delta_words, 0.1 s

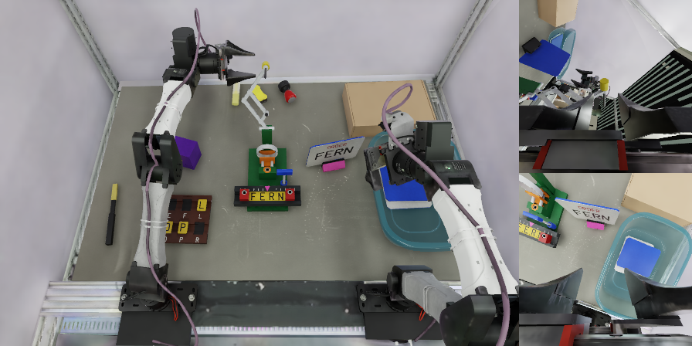R 281 768 436, -25 74 63, 93 0 37, 89. L -49 682 721, 100 3 4, 1 -86 51, 51. Camera 959, -3 87 49, 100 4 0

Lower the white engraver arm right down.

R left 5 up 8 away 1 tipaway 3 ccw 4 tipleft 1 open 1 L down 1 tipaway 0 close 1
